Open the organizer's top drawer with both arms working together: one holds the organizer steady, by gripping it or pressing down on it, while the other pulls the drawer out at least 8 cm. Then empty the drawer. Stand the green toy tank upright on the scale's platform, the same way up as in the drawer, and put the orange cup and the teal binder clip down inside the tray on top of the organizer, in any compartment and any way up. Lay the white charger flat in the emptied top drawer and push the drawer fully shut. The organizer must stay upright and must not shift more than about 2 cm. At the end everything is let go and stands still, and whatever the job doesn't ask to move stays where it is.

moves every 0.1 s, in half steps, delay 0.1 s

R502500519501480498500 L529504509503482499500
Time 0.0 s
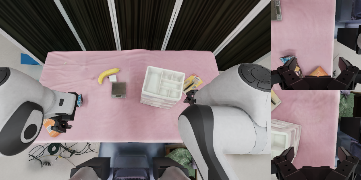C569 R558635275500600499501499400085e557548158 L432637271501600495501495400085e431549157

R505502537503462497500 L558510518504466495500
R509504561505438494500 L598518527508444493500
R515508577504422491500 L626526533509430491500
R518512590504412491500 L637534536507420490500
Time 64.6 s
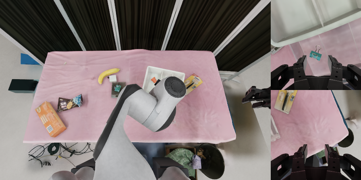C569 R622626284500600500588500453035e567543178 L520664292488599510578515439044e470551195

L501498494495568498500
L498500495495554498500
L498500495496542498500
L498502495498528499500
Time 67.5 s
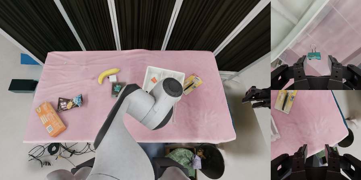C569 R622626284500600500588500453035e567543178 L518670291486599505550512414044e470551199

L503502503
hold
hold
hold
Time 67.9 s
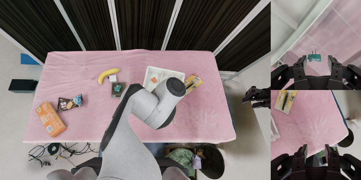C569 R622626284500600500588500453035e567543178 L519670291484599506550513414044e473553199

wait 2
L502498496
L502498496
L502498496
L502498496
L499506497
L496514500
L494520504
L490526507
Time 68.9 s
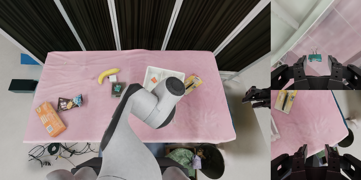C569 R622626284500600500588500453035e567543178 L519671292484599505550512414044e473553199

L490524507
L493520506
L495518506
L496516505
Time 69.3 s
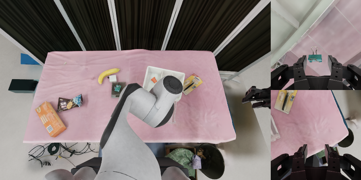C569 R622626284500600500588500453035e567543178 L518672292485599503550510414044e474553200

L495516506506500501460
L495516506506500501460
L495514506504500500460
L497510503504500502468
